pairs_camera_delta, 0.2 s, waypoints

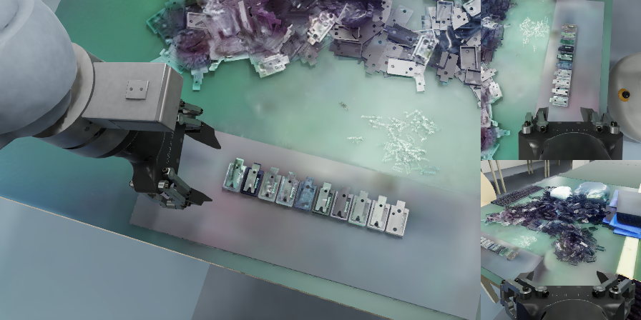R 365 159 484, -12 -60 79, 98 -21 -2, 103. L -32 13 676, 43 26 87, -15 96 -22, 56. Camera 697, -7 -27 -96

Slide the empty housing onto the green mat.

L: position x=+3 y=-2 z=+5 rotation rx=-0.6 ry=-0.3 rz=+2.1 grip=-1
